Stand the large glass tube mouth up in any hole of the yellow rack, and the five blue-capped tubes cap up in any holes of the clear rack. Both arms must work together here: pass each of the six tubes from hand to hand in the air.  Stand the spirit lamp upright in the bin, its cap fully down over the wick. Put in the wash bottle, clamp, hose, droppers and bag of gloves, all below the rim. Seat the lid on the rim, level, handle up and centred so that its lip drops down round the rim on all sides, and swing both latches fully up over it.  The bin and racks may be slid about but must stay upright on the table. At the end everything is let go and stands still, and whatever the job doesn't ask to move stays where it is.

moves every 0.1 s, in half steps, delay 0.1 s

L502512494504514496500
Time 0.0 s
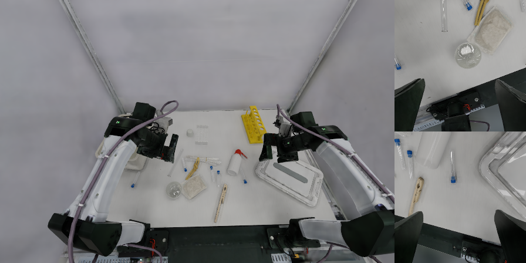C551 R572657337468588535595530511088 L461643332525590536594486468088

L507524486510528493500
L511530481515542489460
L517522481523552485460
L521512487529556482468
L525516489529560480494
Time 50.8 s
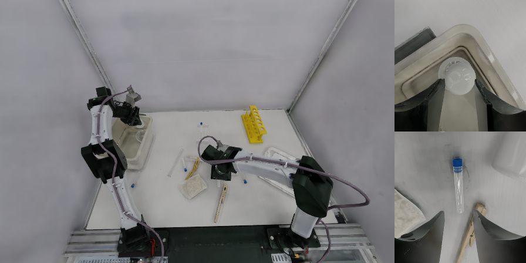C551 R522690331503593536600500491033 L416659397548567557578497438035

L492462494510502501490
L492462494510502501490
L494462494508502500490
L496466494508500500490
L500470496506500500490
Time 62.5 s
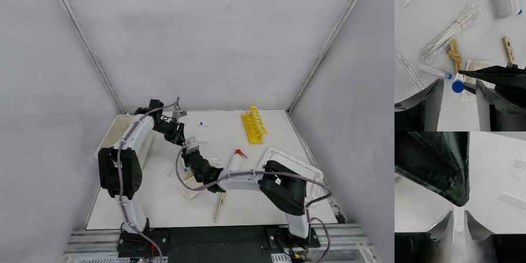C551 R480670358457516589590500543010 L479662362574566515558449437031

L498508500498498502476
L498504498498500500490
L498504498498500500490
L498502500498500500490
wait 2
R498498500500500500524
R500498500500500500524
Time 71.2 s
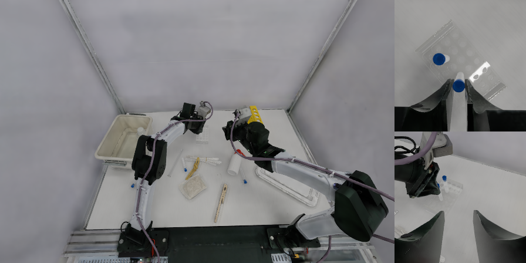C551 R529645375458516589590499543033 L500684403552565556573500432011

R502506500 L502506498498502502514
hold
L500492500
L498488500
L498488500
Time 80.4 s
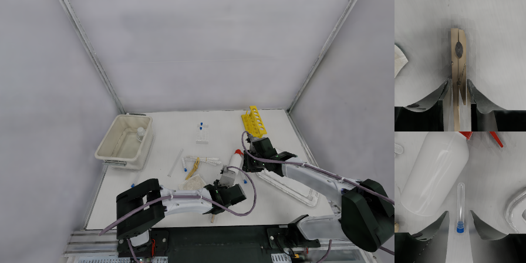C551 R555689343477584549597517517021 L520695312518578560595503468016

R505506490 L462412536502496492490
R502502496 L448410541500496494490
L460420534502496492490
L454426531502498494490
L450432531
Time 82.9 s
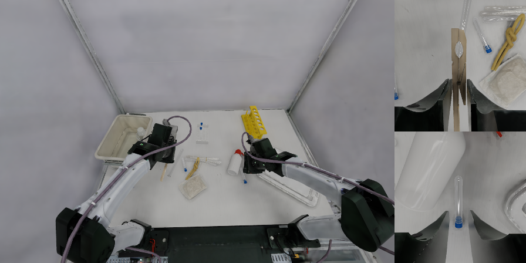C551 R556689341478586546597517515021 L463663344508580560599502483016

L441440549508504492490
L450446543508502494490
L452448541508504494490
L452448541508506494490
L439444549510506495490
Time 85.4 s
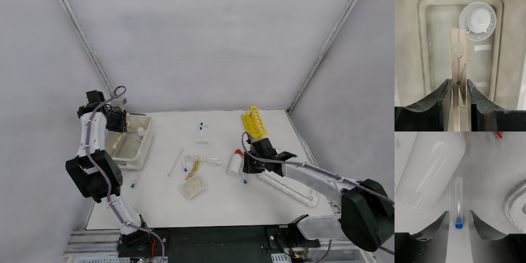C551 R555689341478586546597517515021 L402656379505580560600500492016

L479486523512502497490
L479482525514502499490
L478478527516500499490
L480472527518502501490
L480472527518502499490
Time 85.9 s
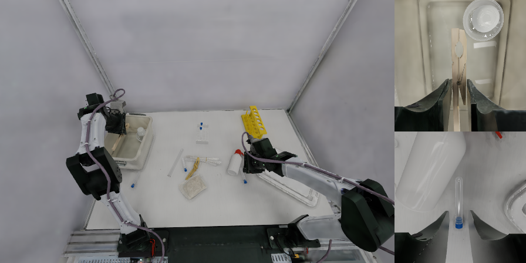C551 R555689341478586546597517515021 L400661380505581558600499492016

L480476527516502499490
L481480525514500499490
L485476523514500499490
L489466521516502499490
L491460520516502501490
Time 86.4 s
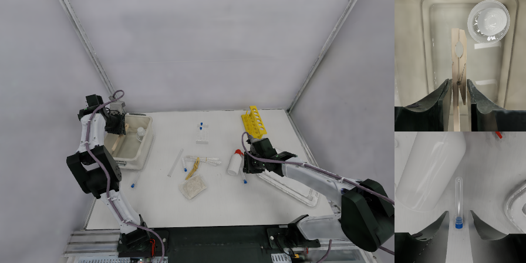C551 R555689341478586546597517515021 L398663381505581558600499492016

L491460520516502501490
L491460520516502501490
L491460520516502499490
L491460518516500501490
L493468514512500501490
L500482508508500500490
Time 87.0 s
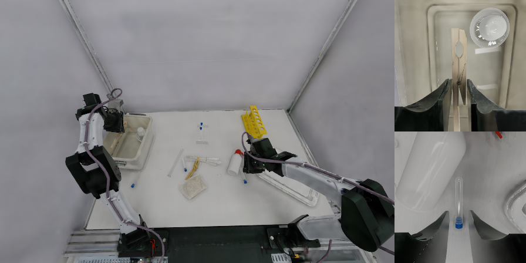C551 R555689341478586546597517515021 L397660383506578562600500492016

L504488502
L504490500
L502492498
L502492496
L502494496
L502494496
L502494496
L502494496
L502494498
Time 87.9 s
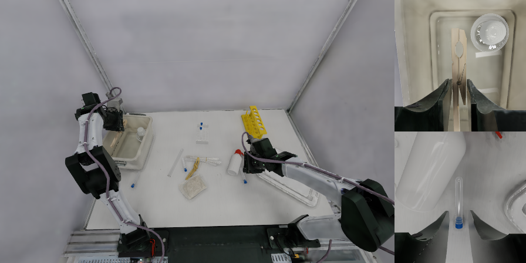C551 R555689341478586546597517515021 L396659384506577564600500491016

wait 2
L502506498
L502506498
L502506498
L500506498
L500506498
L500506498
L500506498
R498516500 L502534498
R494534500 L504564498
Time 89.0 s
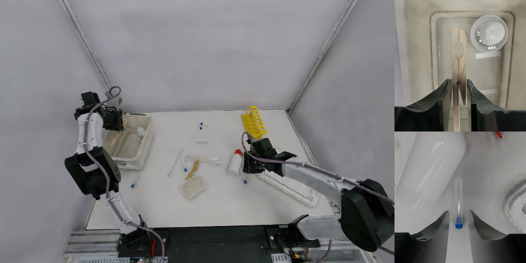C551 R555689341478586546597517515021 L397658384506576564600500492016

R490548499 L506590498498502500490
R492548492 L500566506
R495542488498502500500 L493560514506500504490
R495532490 L491558520508500506490
R492532492 L493578516508500504490
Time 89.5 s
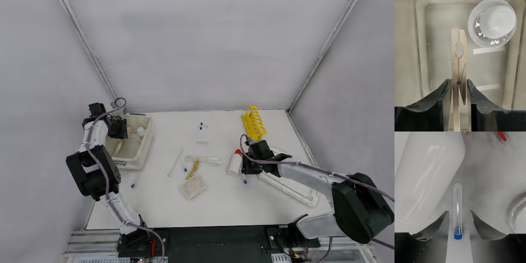C551 R555695342477585547597517515021 L398673381507578562600498492016

R497530490 L493558514504500504490
R499528486 L493562516506500504490
R499524486 L491570520506500504490
R499522484 L493600514
R501524484 L495602510
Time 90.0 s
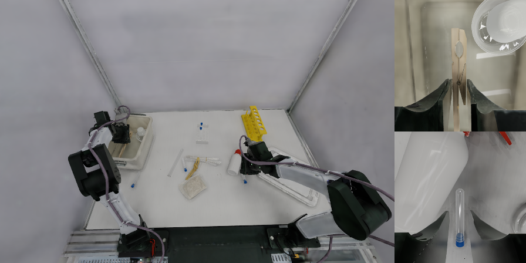C551 R553697343476585548597518515021 L397683382506576564600500492016

R503524482494502498500 L495594512
R503522482496502498500 L495574512
R503520482496502498500 L495556510
R503518482 L495544510
R503516482 L498542506
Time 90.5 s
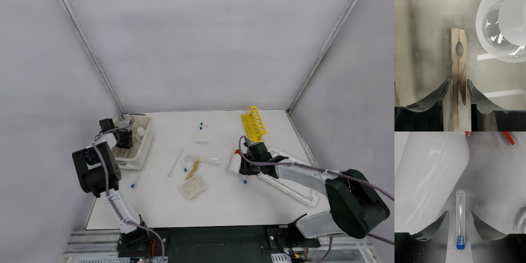C551 R553698343476585548597519515021 L397693382505576565600500492016

R503516482496502496479 L500542502
R505514484496502496479 L502544498492500498490
R504494492498502496487 L502542496492500498490
R506480492498502498490 L502542496492500498490
R513452483492506504490 L502540496492500498517
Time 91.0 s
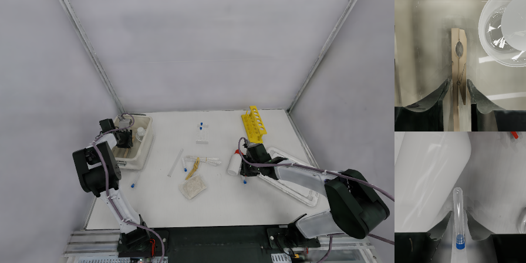C551 R553699342477585547597519514010 L397694383505575566600501492016

R522426471485510509490 L502540496492500498517
R524402467483514517490 L502536494492500498516
R517410477487512517490 L502524494
R504398470479514521490 L502480498
R490386457468516526490 L500444500
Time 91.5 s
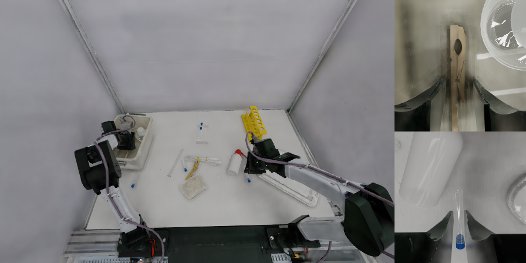C551 R556687339475586545597524507010 L397699383506577564600499492032

R454374467464518532490 L500402498
R425370480464522536490 L502362500
R411404487464520534490 L500340504504502504500
R406444491460518530490 L500336502508502504500
R412474493459518526490 L504352492
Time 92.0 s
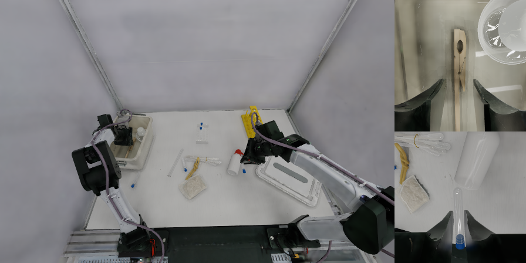C551 R545666341464585538591542492010 L396687384506578563600499492032

R438482493469514518490 L509396484
R434472504475514521490 L509404482
R427468510479514521490 L509400484
R413466521477514525490 L507380488
R429474514481510521490 L504394492
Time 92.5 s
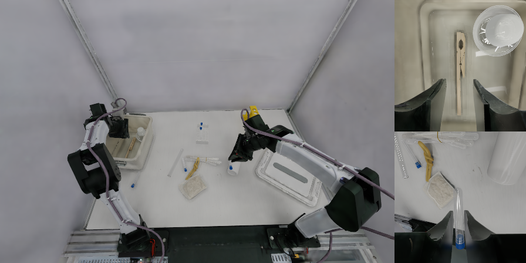C551 R533665342459587528585548478010 L396674384506578562600499492032

R429476514479512521490 L527408477508498498500
R425472520481514523490 L550422463510494495500
R408466529480514527490 L569412456517490491500
R425472520483510523490 L558412465520492493500
R425472522483510523490 L559412475526490495506
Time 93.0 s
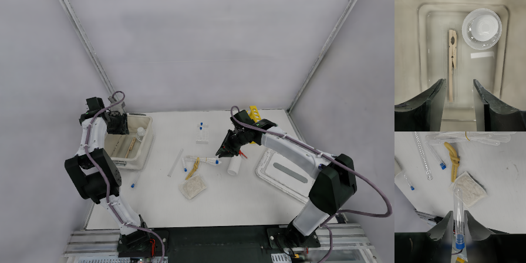C551 R518664348452585522577553464010 L402661380506576565600496494032

R422468526483512525490 L559426475528488496506
R408462533482514527490 L572438468529486492500
R425468524485510523490 L559442479524488495500
R423468522485510523490 L555432483530486496500
R421464524483512525490 L555432483532484496500
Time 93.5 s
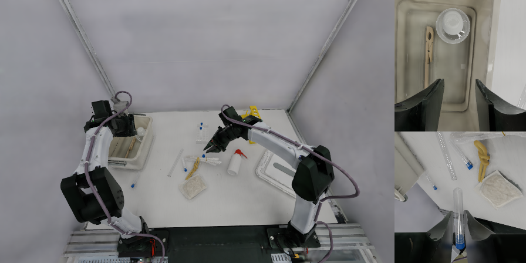C551 R505663353445582518568556453010 L414654374506569572600492498037

R408458531482514527490 L568442472530484494500
R425462522485510523490 L553444479526486495500
R425458518485510525490 L553438483530486496500
R425452518483510525490 L551442481530482494500
R412442525480512529490 L566452470531482492500
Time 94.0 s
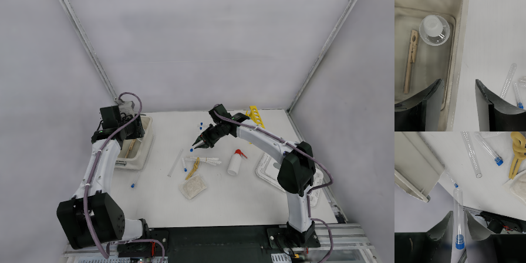C551 R491661358438577516557558442010 L427647369503558581599489504037

R427450518485508523490 L551452479526484493500
R458466502487504515490 L549446481530482494500
R484478491489500509490 L547448481531480492500
R496478494494498508490 L562456471531478492500
R498478494496498506490 L547456477526482493500
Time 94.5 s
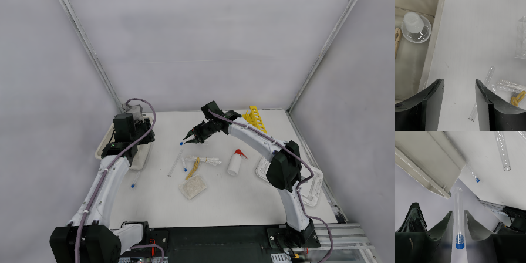C551 R481657362433572515548559435010 L439644364501549587598484508037

R498480494498496506490 L543452478529480492500
R498480496498496506490 L539456478529476490500
R498480496 L554464469529474490500
R500484498 L543464474527480491500
R502494498 L537460478529476490500
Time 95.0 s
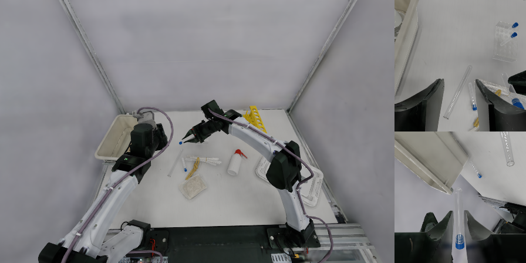C551 R480654361430570514547560435010 L457642357500538592597478509037

R504502498 L533462478531472490500
R504504498 L544468472531472488500
R502504500 L539468474527478489500
L519472483525474487500
L505476488525474489500
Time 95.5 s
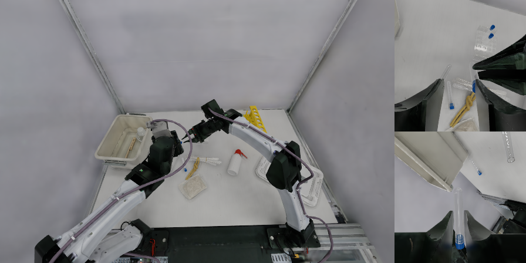C551 R480654360430570512548559435010 L470640351496528596596474511037

L507486486523476489500
L511490487519482491500
L505486490517482491500
L500486494514482493500
L500492496512484495500
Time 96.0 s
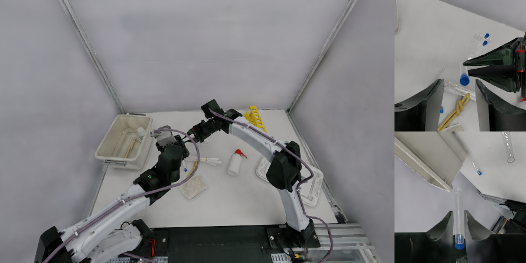C551 R480654360430570512548559435010 L474640348490519598593468516037

L502496494510488495500
L502498494510488497500
L502496494508490496500
L500494496508490496500
L494494498506492496500
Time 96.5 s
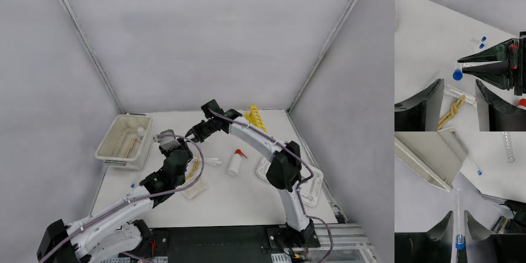C551 R480654360430570512548559435010 L477641347487515598592466518037

L490494497504492498500
L490494499502494498500
L490494497
L492494498
L492494498
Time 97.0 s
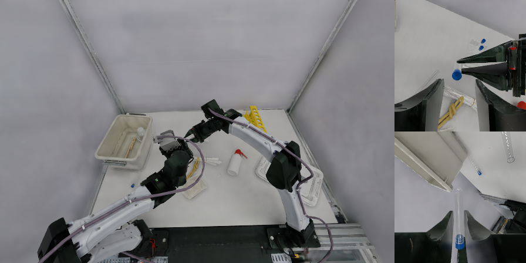C551 R480654360430570512548559435010 L477641347485513598592464519037

L494494498
L496496498
L498496498
hold
hold
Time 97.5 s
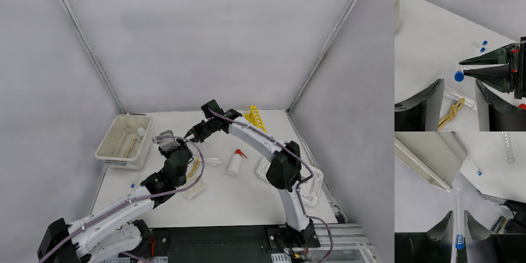C551 R480654360430570512548559435010 L476640347483513598591464520037

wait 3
L499514512498498504500
L499526526
L500536536
L504542542
L502536536
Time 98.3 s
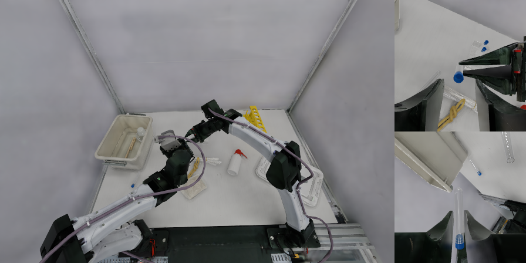C551 R480654361430570512548559435010 L476643349482514597591465522037

L504524530
L505512522
L503508518
L499508512
L499510510
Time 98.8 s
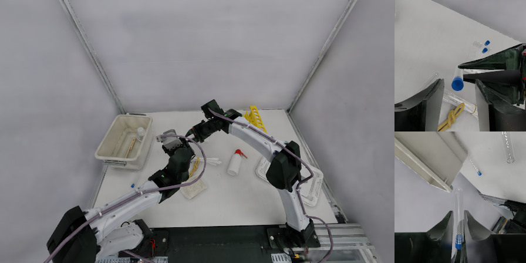C551 R480654361430570512548559435010 L477646353482514597591464522037

L498510508
L498510508
L496512508
L496510508
L498506504
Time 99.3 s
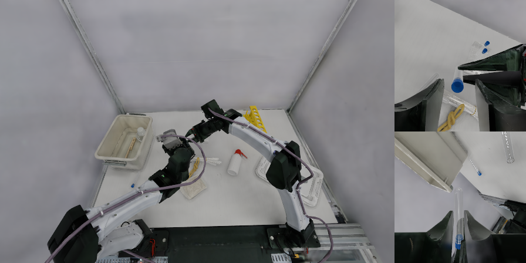C551 R480654361430570512548559435010 L477647354482513598591464521037

hold
L502498500500500500463
L502500500500498500463
L500500500500498500476
L500500500500498500490
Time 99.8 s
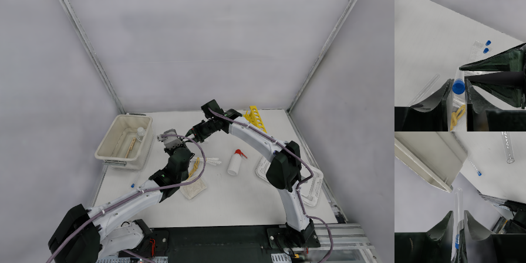C551 R480654361430570512548559435010 L477647354483513598591465521011

L500500500500498500490
L500500498500498500490
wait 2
R498498498500500500524 L496500500
R498498498500500500524 L496500500
R498498498500500500522 L496500500
hold
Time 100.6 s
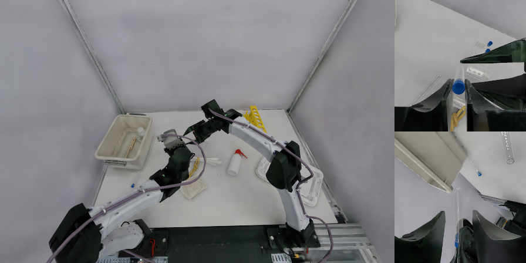C551 R480654361430571513548559435032 L476648354481513597591466522011

hold
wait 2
R524486505
R547472511
R565472486
R578470458
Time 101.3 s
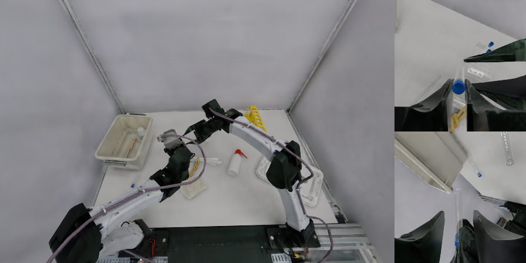C551 R482655362431571513547559435033 L476648354481513597591466523011

R580466426
R571448414504496506500
R563442417507494510500 L502496500
R562452421508494508500 L502496500
R562466421506494506500 L502496500
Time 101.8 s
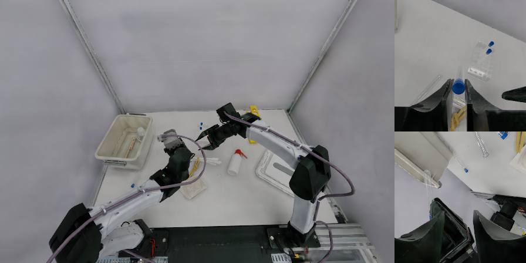C551 R497652351433573513548556432033 L476648354481513597591466523011

R566474424504496506500 L502496500
R570476424502496506500 L500496500
R570476424502496506500 L511504519492502502490
R568476424504496504500 L522512537482504503490
R569482420502494504500 L535518554472504504490
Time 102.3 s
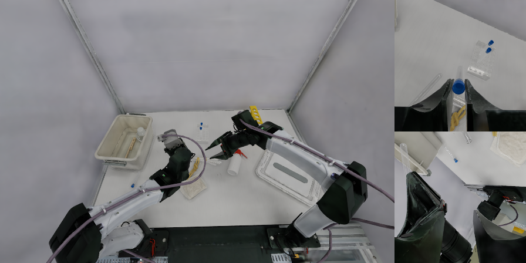C551 R509649339432572514547558433033 L477648355482515597592467522011

R549488439500494502500 L540530568463504508490
R532496458496494502500 L542542570455506510490
R516504473494496500500 L531542554461506510490
R511514477492496498500 L529544552457506510490
R511514479492496498500 L531544552455506510490
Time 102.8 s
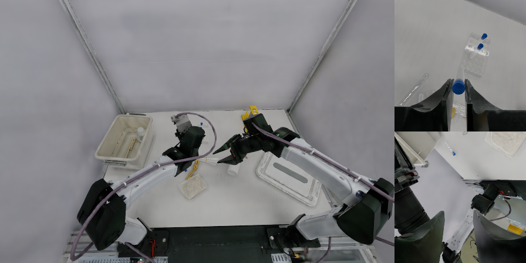C551 R515645333430570517546561436033 L486650368485533593593474524011

R511512479492496498500 L527536548462504508490
R511510481494496500500 L522538541465502508490
R509502486 L513546527465502510490
R504496492 L514536533467502510490
R500492496 L516534539469502508490
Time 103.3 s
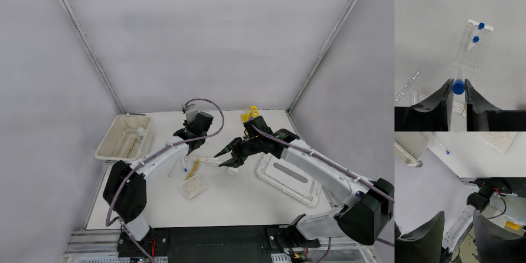C551 R516647330431571513548558434033 L492654377486549586595481526011

R498496500 L514538537469502508490
R498498500 L512542533467502510490
L512546531467502510490
L510546531467502510490
L505554522467502510490
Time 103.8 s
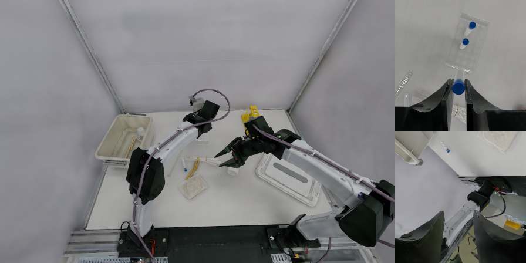C551 R517646330430571513548559435033 L498658386487562577596489526011

L501560518465502510490
L497564512465502510490
L495560510467500510490
L492552502473500511490
L486538493481500509490
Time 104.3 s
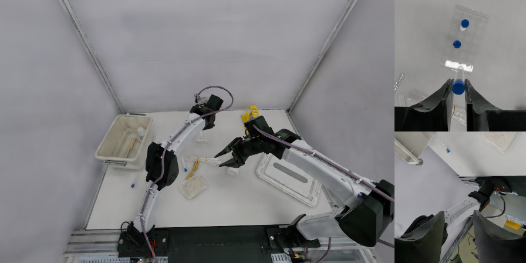C551 R517646330430571513548559435033 L502665392486573567597495525011

L483526489488498507490
L484514495492498506490
L486510499496498504490
L486516505
L485526509
